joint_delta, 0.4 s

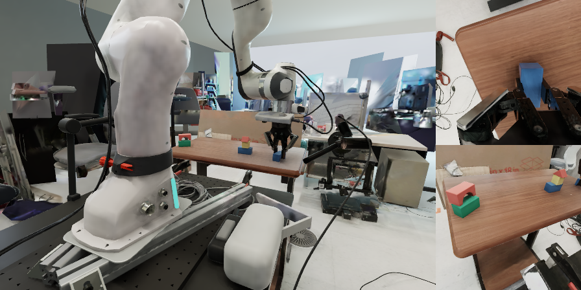R joints -18 25 -2 -126 0 152 -6, 523 -185 23, 1 -1 -100, 23 97 -1, 29. Camera -331 -350 280, 86 45 -25, 46 -89 0

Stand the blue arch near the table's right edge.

R496498505499500498501471
